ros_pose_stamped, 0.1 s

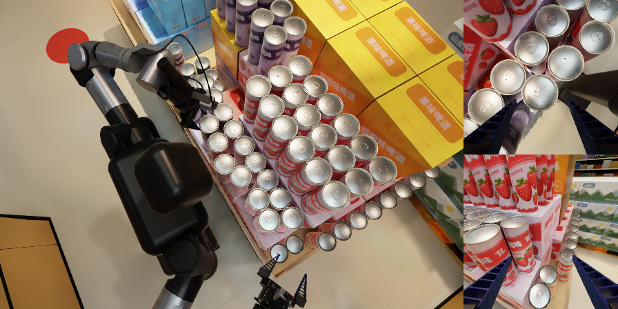R 245 -401 226, 88 40 -24, 42 -91 0, 103. L 241 206 264, 30 -37 -88, -79 -62 0, 90. Camera 132 -195 1145, 14 25 -96, 87 -50 0
right_pose: {position: {x: 0.2449, y: -0.4013, z: 0.2264}, orientation: {x: -0.770, y: -0.168, z: -0.601, w: 0.131}}
right_gripper: {position: 0.1034}
left_pose: {position: {x: 0.2409, y: 0.2061, z: 0.2637}, orientation: {x: 0.872, y: -0.423, z: 0.221, w: 0.107}}
left_gripper: {position: 0.0898}

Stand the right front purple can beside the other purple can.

left_pose: {position: {x: 0.2419, y: 0.2055, z: 0.2553}, orientation: {x: 0.899, y: -0.380, z: 0.201, w: 0.084}}
left_gripper: {position: 0.0907}
